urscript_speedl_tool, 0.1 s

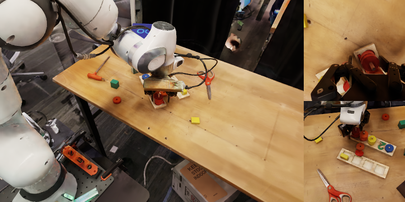R 37 671 605, 1 100 -2, -100 1 9, 60. Camera 698, 0 75 67, 100 0 0

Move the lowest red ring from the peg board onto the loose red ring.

speedl(in_tool([0.000, 0.000, 0.000, 0.00, 0.00, 0.00]), a=5)
rq_move(67)
